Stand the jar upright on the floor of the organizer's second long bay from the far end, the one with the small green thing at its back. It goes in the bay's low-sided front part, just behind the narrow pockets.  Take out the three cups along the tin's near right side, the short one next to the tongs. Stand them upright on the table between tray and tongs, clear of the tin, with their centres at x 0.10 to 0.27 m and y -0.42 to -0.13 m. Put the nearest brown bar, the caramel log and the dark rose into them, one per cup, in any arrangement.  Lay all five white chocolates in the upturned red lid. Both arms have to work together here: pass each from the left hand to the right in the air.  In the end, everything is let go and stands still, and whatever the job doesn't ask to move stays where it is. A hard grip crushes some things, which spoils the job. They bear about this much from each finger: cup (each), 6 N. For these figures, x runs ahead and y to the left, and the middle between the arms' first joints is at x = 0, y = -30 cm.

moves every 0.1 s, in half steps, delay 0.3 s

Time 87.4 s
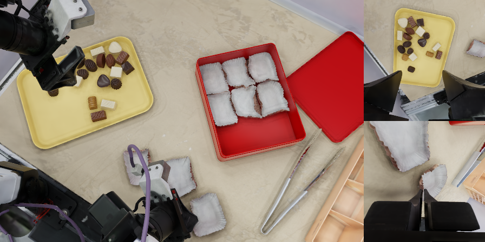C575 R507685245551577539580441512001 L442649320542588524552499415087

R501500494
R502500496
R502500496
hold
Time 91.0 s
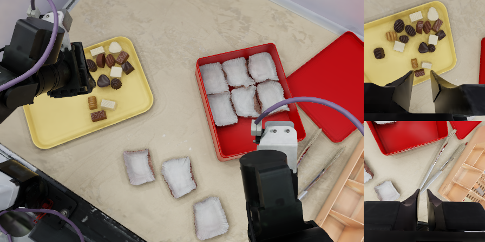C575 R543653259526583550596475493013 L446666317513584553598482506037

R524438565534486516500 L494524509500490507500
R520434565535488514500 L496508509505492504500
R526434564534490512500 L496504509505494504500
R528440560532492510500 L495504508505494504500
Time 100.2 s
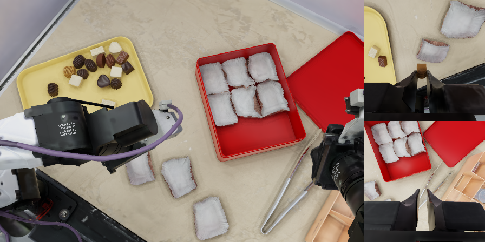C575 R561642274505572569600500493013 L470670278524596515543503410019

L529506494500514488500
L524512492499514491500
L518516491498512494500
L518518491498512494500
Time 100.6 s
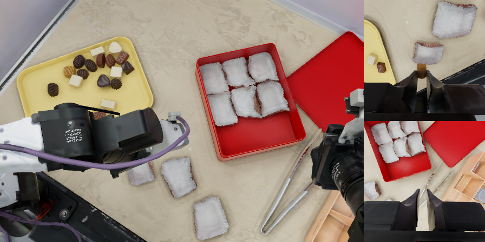C575 R561642274505572569600500493013 L473671276527595512535502406019

L518516491498512494500
L518512491498512494500
L516504492497510492500
L515500493497508492500
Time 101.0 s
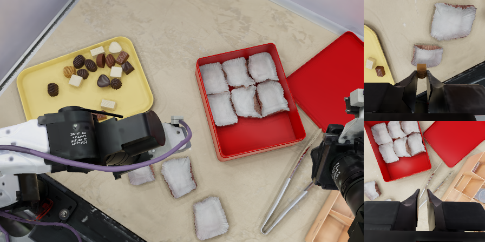C575 R561642274505572569600500493013 L474673275528595512532503405019

L513500494498508494500
L513500494498508494500
L511498495498508494500
L510498494498506494500
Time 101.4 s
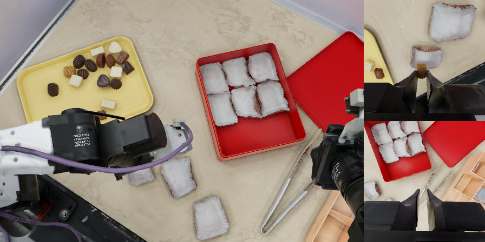C575 R561642274505572569600500493013 L475674275528595511531502405019

L507498496
L505498497
hold
hold
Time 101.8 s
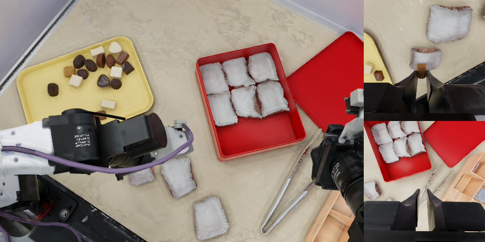C575 R561642274505572569600500493013 L476674274530595510529501404019

hold
hold
hold
L501520502
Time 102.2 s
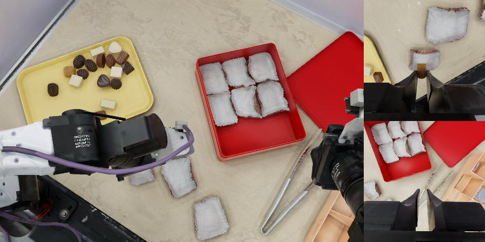C575 R561642274505572569600500493013 L476674274531595510528501404019

L503544501
L503554501
L507550503
L512540504
L512534504
L509530504
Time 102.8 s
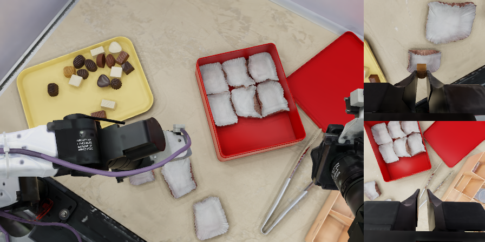C575 R561642274505572569600500493013 L475680274531595509528501404019

L507528503
L507524503
L504524502
L502522503
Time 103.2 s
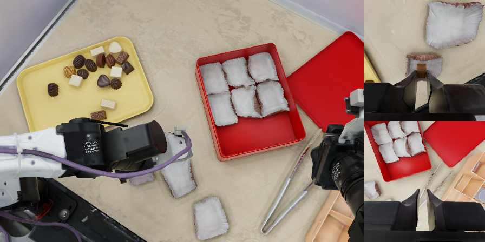C575 R561642274505572569600500493013 L476684274532594510528501404019

L501520502
L501516502
L501512502
L498512501499500506514
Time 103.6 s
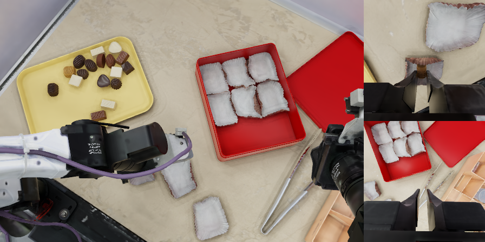C575 R561642274505572569600500493013 L477686274533594510528500404019

L497512502499500506513
L497510502499500506510
L498506501
hold
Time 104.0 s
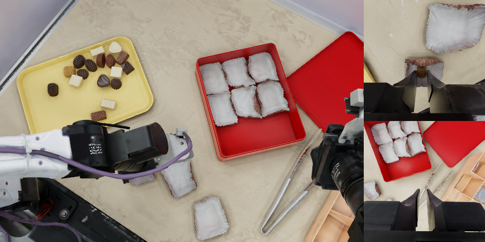C575 R561642274505572569600500493013 L477687274533594510528500404026

hold
L504468502
L507436503
L511406503
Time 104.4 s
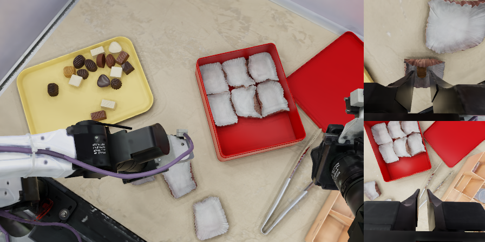C575 R561642274505572569600500493013 L476688274531595509527501404031

L509388504
L489396512503498498507
L469410522506498501507
L445438540512500500505
L432456562517498497500
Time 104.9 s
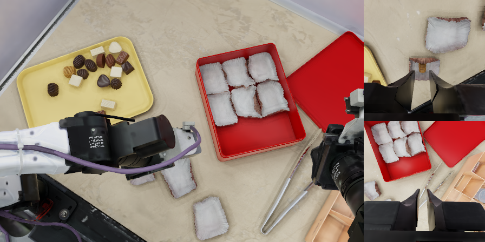C575 R561642274505572569600500493013 L481677275534594510527501404032

L428470574521498492500
L425484576524500492500
L425494573524504492500
L435494574525506491500
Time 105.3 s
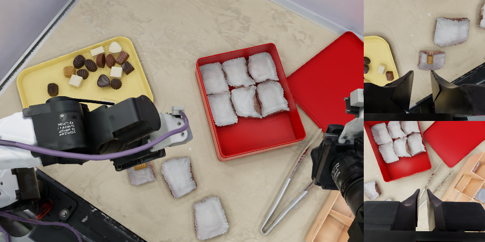C575 R561642274505572569600500493013 L476667281538591515529504404037

L459492554520508490500
L467488556520510487500
L466488559522510486500
L457490570524506485500
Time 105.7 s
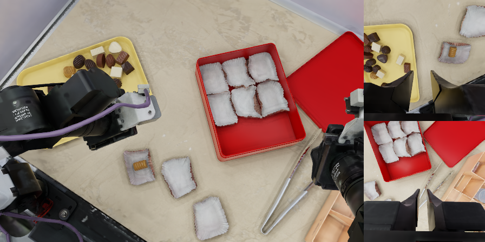C575 R561642274505572569600500493013 L464666293540588526532513406037

L468488554520508487500
L480502543512510490500
L487516532504512495500
L487524527499508498500
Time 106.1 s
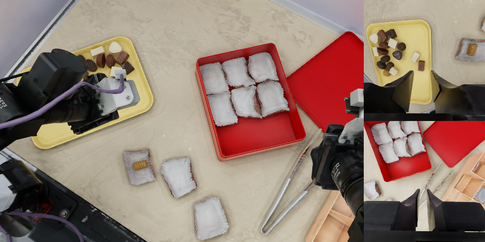C575 R561642274505572569600500493013 L456665302544583534533520408037

L492530517494508502500
L502528506491508501500
L504528500491506501500
L503526498491502501500
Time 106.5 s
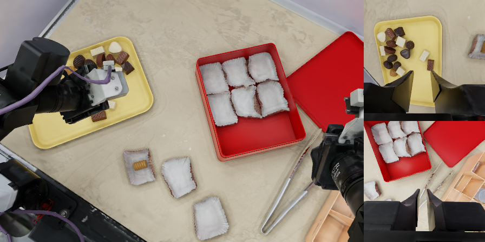C575 R561642274505572569600500493013 L453668307545583534532521407037

L502522499492500503500
L500520500492500503500
L500520500492500503500
L500518500494500502500
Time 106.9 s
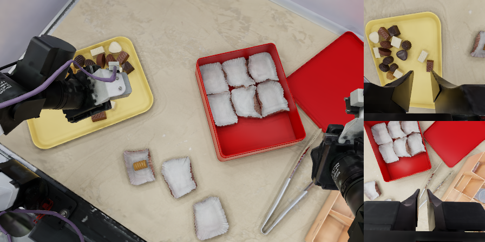C575 R561642274505572569600500493013 L453672307544585529529517406037

L500510500
L500506500
hold
hold
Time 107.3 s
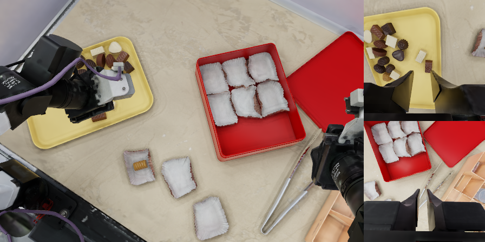C575 R561642274505572569600500493013 L452675307541588525528514405037

hold
hold
hold
hold
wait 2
